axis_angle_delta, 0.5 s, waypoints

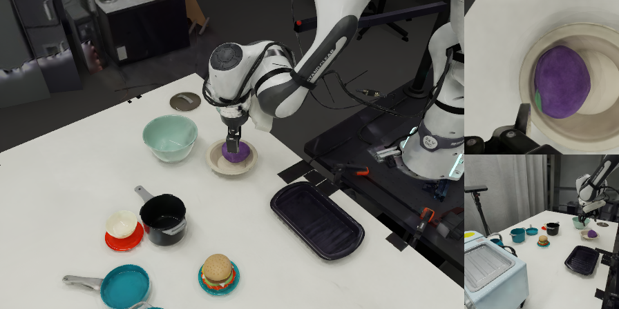R 411 -361 136, -26 -20 -95, 70 64 -32, 88. Camera 949 299 910, -44 -56 -70, -78 62 0

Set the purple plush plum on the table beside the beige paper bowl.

position: 0.2 -1.6 -1.7; rotation: -0.91 -0.03 -0.41 1.4
